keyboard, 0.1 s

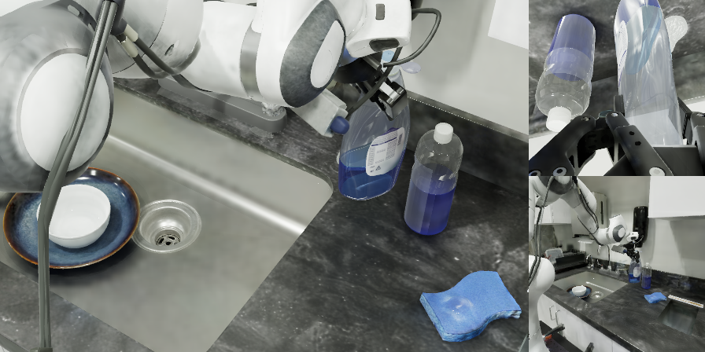R 154 687 826, 40 86 33, -59 -3 81, 47. Camera 873, 0 71 71, 100 0 0

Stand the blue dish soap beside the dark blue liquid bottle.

> f4 s1 x40
